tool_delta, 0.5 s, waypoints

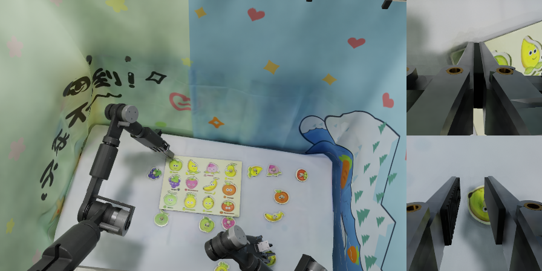R 237 1262 263, 59 79 16, 24 2 -97, 22. L -116 1293 635, 50 87 -3, 82 -48 -31, 0. Camera 1316, 1 87 49, 100 -1 0

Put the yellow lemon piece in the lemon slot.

R494514507500500499502 L500500500500499499500
